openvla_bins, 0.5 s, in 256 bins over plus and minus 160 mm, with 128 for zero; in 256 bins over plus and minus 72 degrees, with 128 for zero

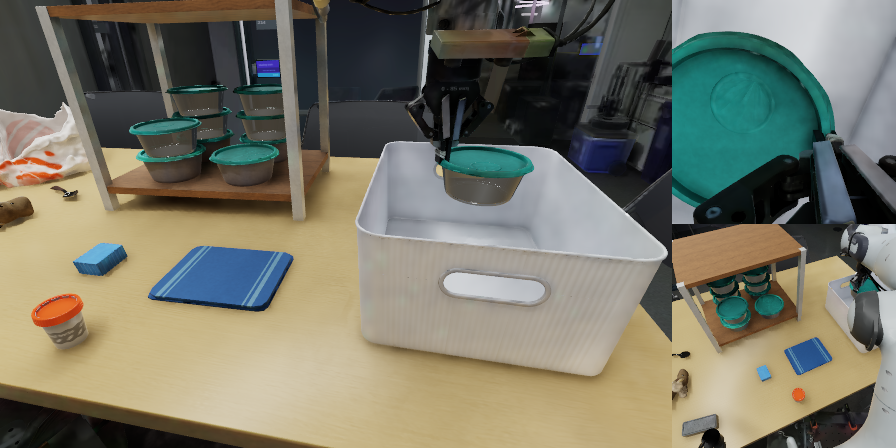R 170 -110 572, 2 88 48, -100 5 -6, 6. Camera 338, -2 -89 -46

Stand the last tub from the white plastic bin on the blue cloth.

80 80 98 128 131 130 0
